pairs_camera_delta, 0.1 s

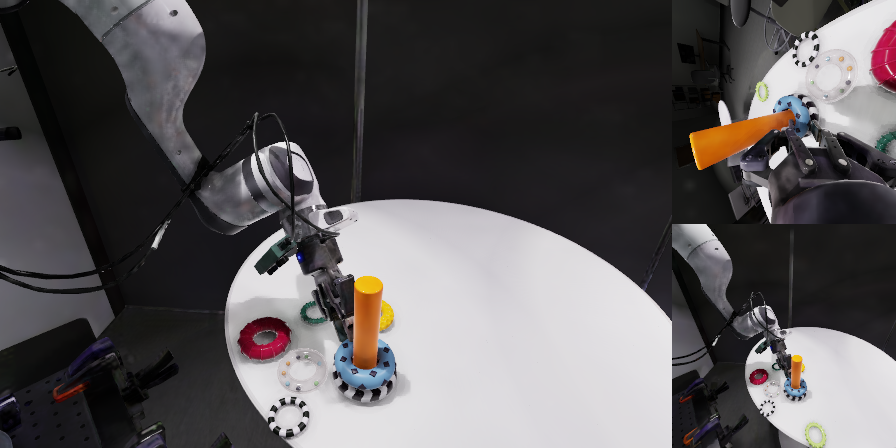R 20 183 595, 35 92 -18, -38 32 87, 36. Camera 503, 0 -88 -48

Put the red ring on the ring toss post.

position x=-1 y=+3 z=+4 rotation rx=+1.3 ry=+0.3 rz=+0.4 grip=+1
